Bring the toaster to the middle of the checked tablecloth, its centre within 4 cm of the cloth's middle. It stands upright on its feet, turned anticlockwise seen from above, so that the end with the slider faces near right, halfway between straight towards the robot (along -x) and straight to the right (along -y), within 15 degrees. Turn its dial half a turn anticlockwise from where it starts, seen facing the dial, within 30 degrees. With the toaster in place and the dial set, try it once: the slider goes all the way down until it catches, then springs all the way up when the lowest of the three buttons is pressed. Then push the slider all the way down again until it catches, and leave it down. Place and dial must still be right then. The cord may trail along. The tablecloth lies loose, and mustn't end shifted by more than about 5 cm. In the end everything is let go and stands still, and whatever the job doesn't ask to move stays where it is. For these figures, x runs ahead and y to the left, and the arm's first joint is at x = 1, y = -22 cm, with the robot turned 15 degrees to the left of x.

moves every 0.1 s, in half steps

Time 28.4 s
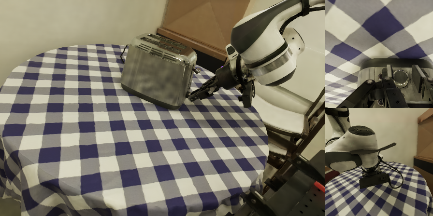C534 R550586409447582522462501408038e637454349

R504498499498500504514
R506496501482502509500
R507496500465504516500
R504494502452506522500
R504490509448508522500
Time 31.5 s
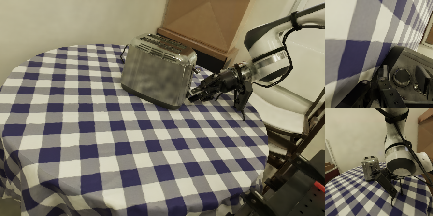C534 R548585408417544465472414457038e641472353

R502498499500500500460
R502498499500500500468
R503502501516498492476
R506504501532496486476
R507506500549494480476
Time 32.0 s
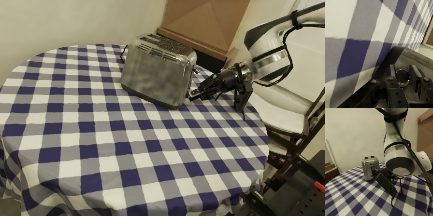C534 R548585408418547466471416453025e641470353

R507508500560492475490
R508508502563492473490
R508508502565492471490
R508508502565492471490
R508506502565492471490
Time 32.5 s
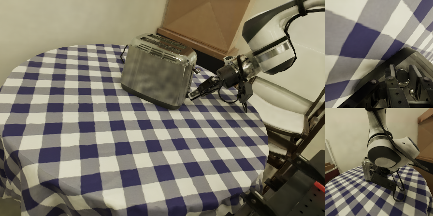C534 R549586408427566482464440428025e640459350

R508506502565492471490
R508506502565492471490
R508506502563494473490
R508504502563494473490
R508504502562494474490
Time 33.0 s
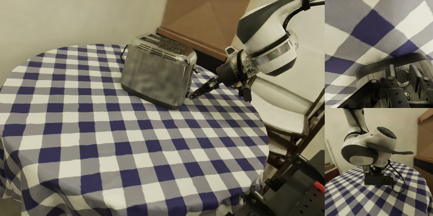C534 R549586409439579506461476411025e639453349

R508504502560494475490
R507504500546494482490
R507504500530496487490
R506504498517498493522
R506504498512498497522
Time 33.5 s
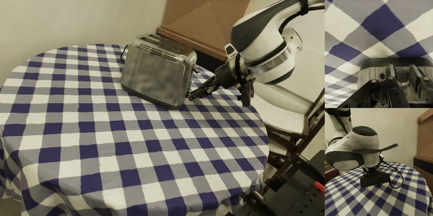C534 R550586409446581521461498408029e637454349

R508500497506498498522
R504494495503498501513
R501490494487500509500
R501488494471502517500
R501486497457504521500
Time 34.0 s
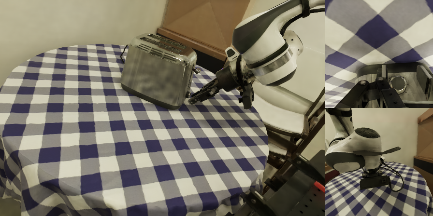C534 R550588407444581515461490408046e638454349

R502480506451508523500
R498478508451508523500
R497480507448508522500
R493482504448508522500
R493484504448508522500
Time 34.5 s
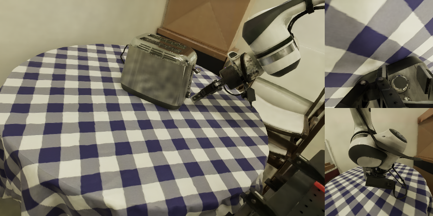C534 R552587406433574492461456419046e642455348

R488488508448508522500
R484492508446508524500
R479496512447508525500
R476498514447508525500
R475500517447508525500
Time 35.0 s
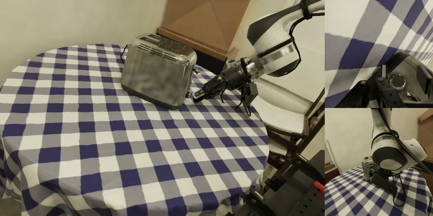C534 R551585405423558473466427440046e643462350

R475500517446508524500
R478500517462506518500
R480500518476504511500
R484498515487502506500
R486494512493500504500
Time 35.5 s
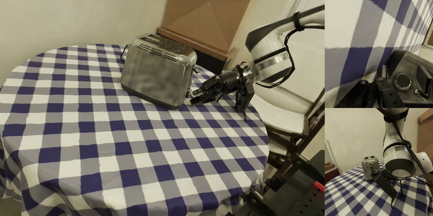C534 R550586406418546466471415456046e642471352

R489490509
R491490508
R494494506
R495498503
hold
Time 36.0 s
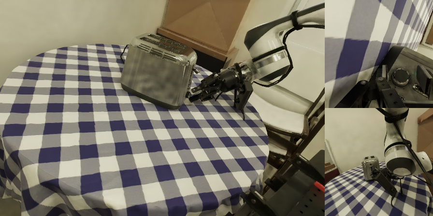C534 R548585408418544465472414457046e641472353

hold
hold
hold
hold
hold
hold
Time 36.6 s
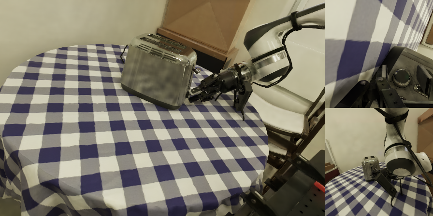C534 R548585407418544465472414457046e641472353

R502498499500500500460
R502498499500500500460
R502498499500500500460
R502498499500500500468
R503500501516500492476
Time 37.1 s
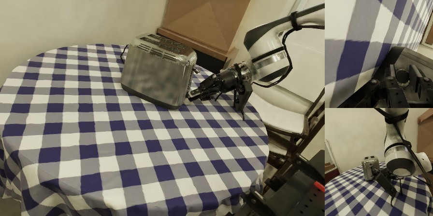C534 R548585407418544464473414457025e641472353

R504502499532498486476
R507506500547496481476
R507506500558494476490
R508506502563494473490
R508506502565492471490
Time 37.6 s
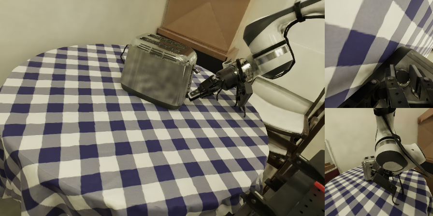C534 R548586408423558475467429438025e641464351

R508506502564492470490
R508506502564492470490
R508504502564494470490
R508504502565494471490
R508504502563494473490
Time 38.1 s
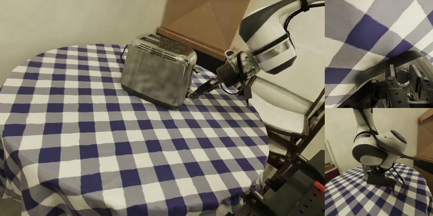C534 R549586409434575496461461416025e639455349

R508504502563494473490
R508502502562494474490
R507502500560494475490
R507502500544496480490
R506502498530498487490
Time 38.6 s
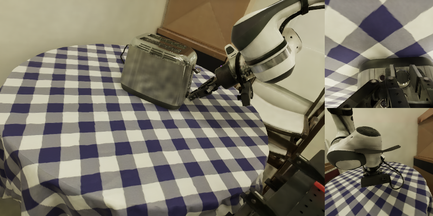C534 R549586409445581519461495408025e637454349

R505502497517498493522
R505502497511498495522
R507498496506498498522
R507492496503498501513
R510484493
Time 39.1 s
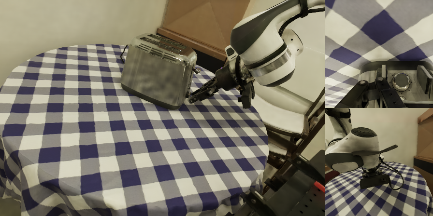C534 R550587409446582521461498408046e638454349

R516478492
R528454484503498501493
R536428479503498501493
R530390480503496501480
R523364480504496499486
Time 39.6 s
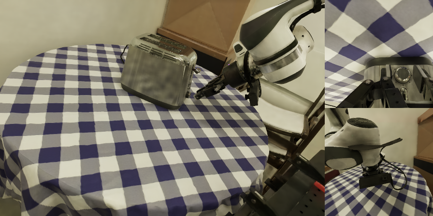C534 R554581409445580523459499409031e642449346

R516348480503494498474
R511344476502496496484
R500358478498496494478
R490376481498496494487
R487410484497498492493
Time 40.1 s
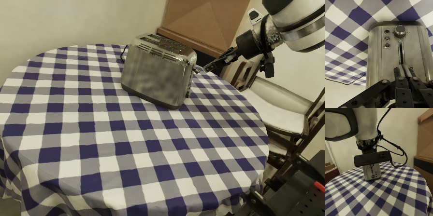C534 R553557410444579524461500408001e642433334

R487434487497498492500
R495462484498500494500
R500476486
R503486486
R504488488
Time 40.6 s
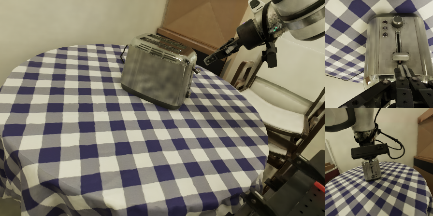C534 R551552409445580523461500408000e639428331

R503486491
R503486491
R503486491
R503488493
R504492495
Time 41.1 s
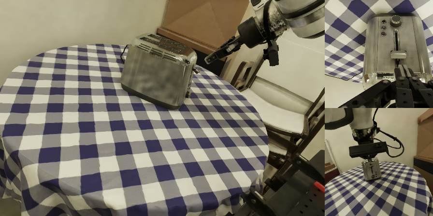C534 R551550408446581524461501408000e638426329

R503496498
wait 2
R497502502
R497502502
R497502502
R497502502
R497502502
R497502502
R497502502
R497502502
R497502502
R497502502
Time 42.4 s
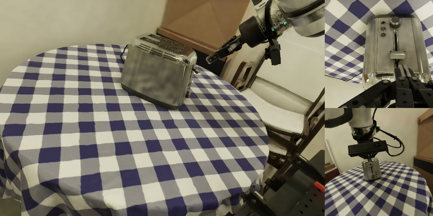C534 R552550408446581523461501408000e638425329

R497502502
R498500504
R499500506
R499498506
R499498506
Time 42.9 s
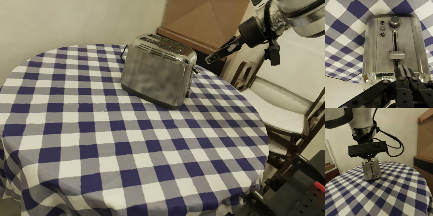C534 R552550408446581523461500408000e638425329

hold
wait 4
R492510506500496500500
R482520512500492500500
R474534515500492500500
R471544514
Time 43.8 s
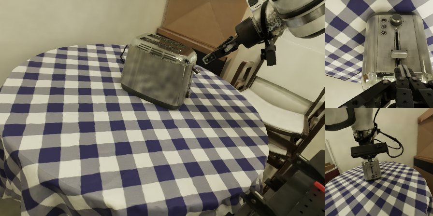C534 R549552409445581522463500407000e637427331

R476556511
R485562510
R494568509
R499572510
R501572509
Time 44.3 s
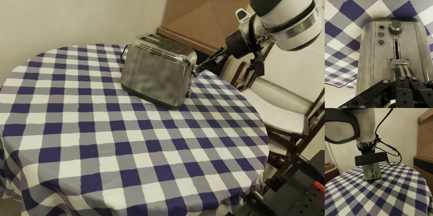C534 R547562410445581520464499407000e636434338

R503574508
R502558506
R502554506
R503548505
R505546504
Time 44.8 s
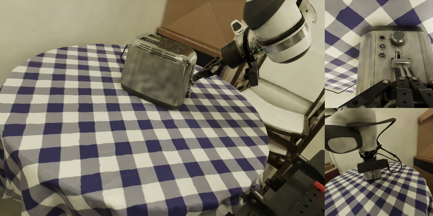C534 R547569410444580521464499407000e637441343

R506548501
R506548501
R506548501
R506542501
R506540501
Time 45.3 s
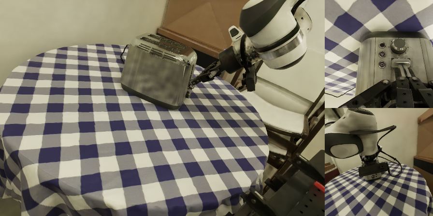C534 R547573410444580521464499407000e637444345

R506540501
R506540501
R506538501
R506536501
R506536501
R506536501
R506536501
R506536501
R506536501
R506536501
R506536501
R507526500
R509514499
R521496498494502499500
R532478498487504502500
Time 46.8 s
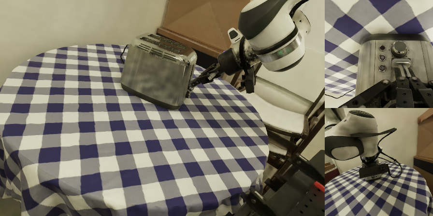C534 R547574410444580520464499407000e638445345

R550480500474504508500
R565486500462506511500
R569504503456508513500
R555516504452508515500
R530530506452508517500
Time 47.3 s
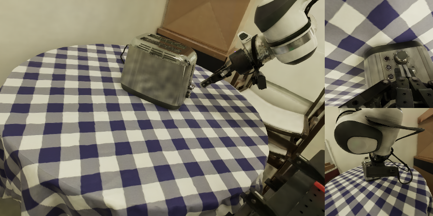C534 R556574411439579504464476410000e644446342

R510542508450508519500
R498552511450510519500
R493556514452510517500
R491546515464508514500
R484538515469506511500
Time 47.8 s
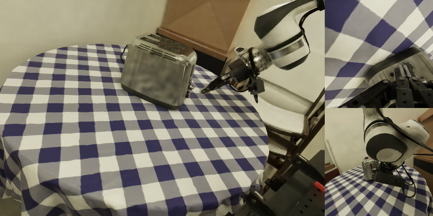C534 R558582412431571487465451421000e646456346

R481530515472506509500
R480524513474504508500
R482520512476504507500
R487514509480504506500
R487512509483504504500
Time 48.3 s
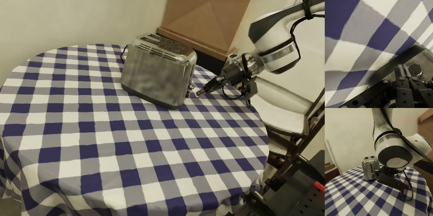C534 R555586414427565480466440427000e645463350

R486512507483504504500
R484510505482502502500
R488510503484502501500
R492506503488502500500
R497504502492502498500
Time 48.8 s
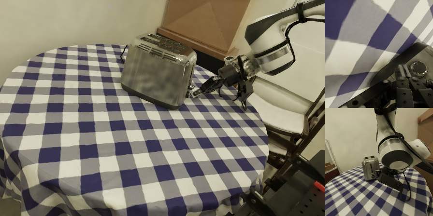C534 R552587415425562477467436431000e643467351

R500502500492502498500
R502500499493502497500
R502500496493502497500
hold
hold
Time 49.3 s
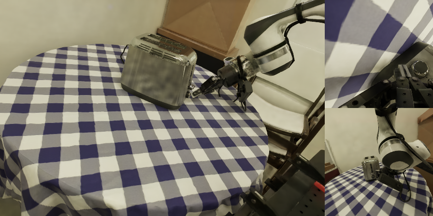C534 R552588415425562476466434433000e642468352

hold
R503498498
R503496498
R503496498
R503496498
R503496498
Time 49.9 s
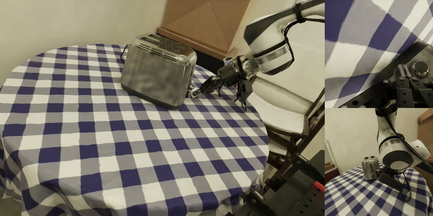C534 R552588415425562476466434433000e642467352

hold
hold
R499500496
R499502496
R499502496
hold
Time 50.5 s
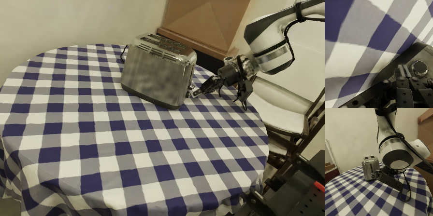C534 R552587415426562476466434433000e642467352

R496502501
R491502504
R484502505
R481502508
R481504510
R481504515
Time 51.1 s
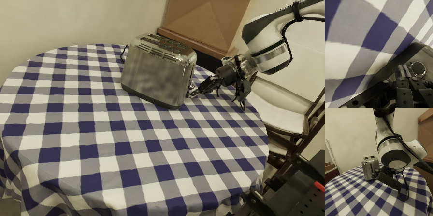C534 R550587414426562475467433433000e641467352

R482504519
R481506522
R482504524
R484504523
R493502519
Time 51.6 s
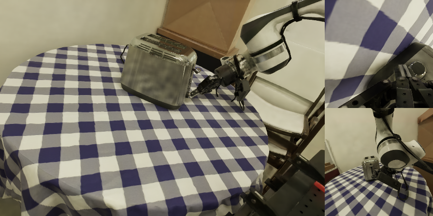C534 R550588414426563474466433434000e640466352

R503498515506502501500
R527484504512502500500
R549472494519500497500
R547448488532498491500
R538428482541496490500
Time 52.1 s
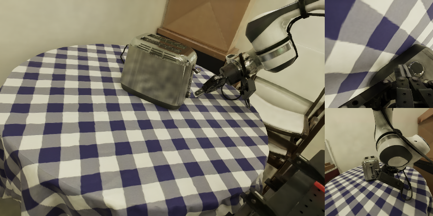C534 R555585414428566479464439429000e642461350

R521412474548494485500
R511406469551492483500
R508404468553492482500
R510406467552492480500
R510404472552492480500
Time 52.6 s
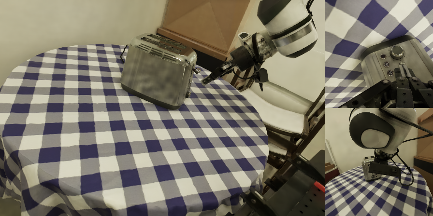C534 R556570411436577498461465415000e644443341

R511404473553492482500
R497402481551492483500
R481402486550492481500
R477416494541492485500
R474430500531492489500
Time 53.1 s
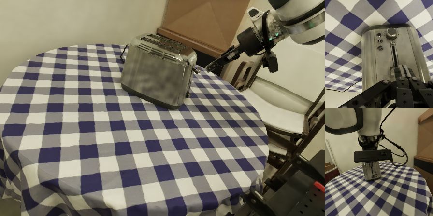C534 R554556407444581516462492408000e641430332

R484450505523494495500
R492464513516498499500
R494474516513500501500
R492476517509500503500
R490476518509500503500
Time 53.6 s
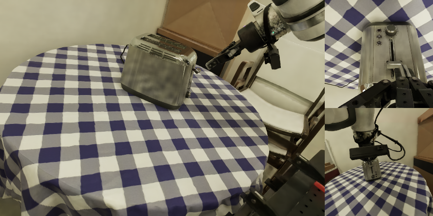C534 R553554406447582519463497407000e638426330

R490476518509500503500
R491478515507498503500
R495484511505498504500
R497492507
R501496504
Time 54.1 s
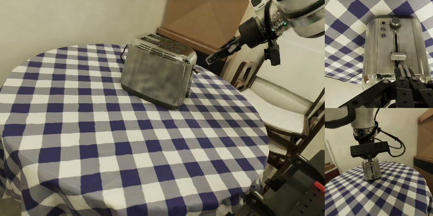C534 R552551408446581522463500407000e639426329

hold
R496504501
R494504499
R494504499
R496504501
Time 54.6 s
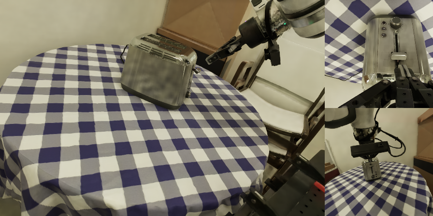C534 R552551408445581522464500407000e639426329

hold
hold
hold
R502500503
R502500503
R502500503
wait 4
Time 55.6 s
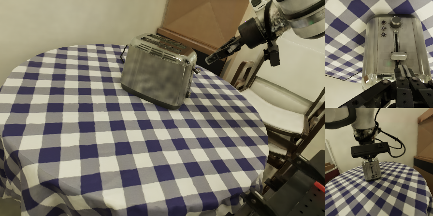C534 R552551409445580522464500407000e640427330

hold
R491508504
R479514509
R472528512
R464538514
R467550512
R473556510
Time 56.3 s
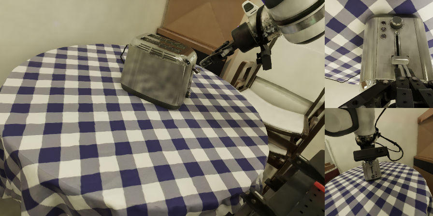C534 R549556410445581521464500407000e638431334

R484564508
R490568507
R493572504
R495572503
R495556503
